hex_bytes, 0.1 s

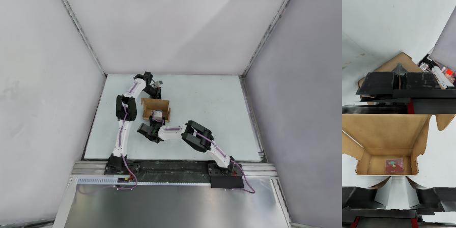R -86 934 487, 14 37 92, 99 -3 -14, 44. L -77 926 622, 65 76 -8, 74 -65 -16, 0. Camera 985, -1 87 50, 100 1 0

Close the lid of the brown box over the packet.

8008008008008008008158028097FC80381480AFFF
